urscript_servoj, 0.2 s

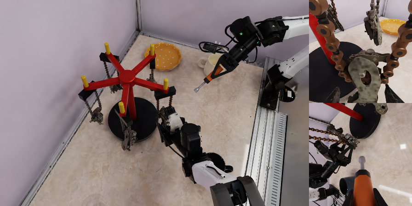R joints 25 63 52 -31 -23 47, 265 -200 217, 45 65 -61, 1 -69 -72, 24. L joints -50 116 59 37 -12 -4, 377 4 108, 75 -58 -33, -61 -79 1, 60. Camera 242 413 885, 23 -50 -83, -91 -41 0
servoj([0.4392, 1.1025, 0.9098, -0.5351, -0.4052, 0.8143]) # right
rq_move(191) # right
servoj([-0.8775, 2.0170, 1.0297, 0.6529, -0.2098, -0.0736]) # left
rq_move(92) # left

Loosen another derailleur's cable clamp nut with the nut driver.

rq_move(255) # right
servoj([-0.8765, 2.0168, 1.0287, 0.6532, -0.2055, -0.0688]) # left
rq_move(103) # left
